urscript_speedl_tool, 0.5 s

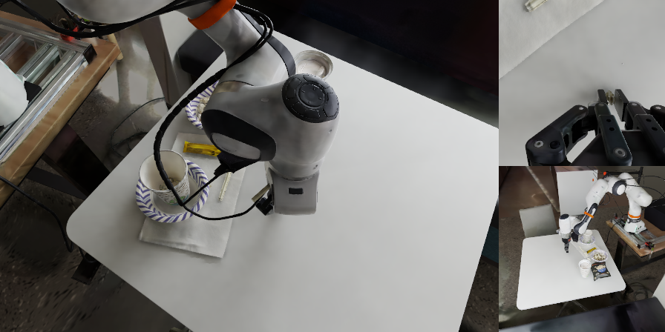R 71 634 238, -1 100 0, 72 1 69, 17. Camera 653, 1 89 46, 100 -1 0

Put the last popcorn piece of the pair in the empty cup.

speedl(in_tool([0.111, -0.089, -0.116, 0.00, 0.00, 0.02]), a=5)
rq_move(206)
